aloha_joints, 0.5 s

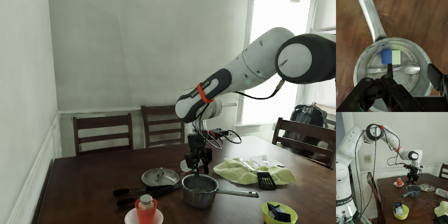R joints -12 34 -7 -95 5 112 -6, 576 -183 141, -27 7 -96, 23 97 1, 55. Camera 185 565 578, 60 -77 -22, -79 -62 3
[-0.204, 0.586, -0.119, -1.654, 0.079, 1.963, -0.110, 0.62]

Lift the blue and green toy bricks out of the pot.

[-0.224, 0.686, -0.122, -1.510, 0.066, 1.878, -0.140, 0.64]
